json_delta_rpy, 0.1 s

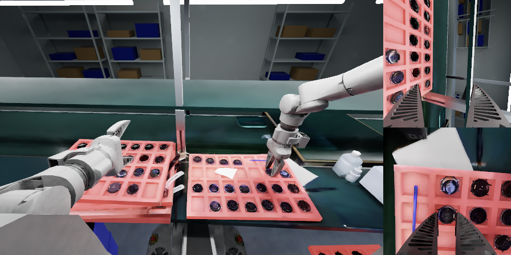R 254 -339 42, 0 -1 -100, -100 -6 0, 41. L 181 244 275, 93 -2 -37, 37 1 93, 119. Base. Camera -236 26 602, 84 0 -55, 0 -100 0

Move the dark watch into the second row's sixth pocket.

{"right": {"position": {"x": -0.3, "y": -0.3, "z": -2.3}, "grip": 0.31}}
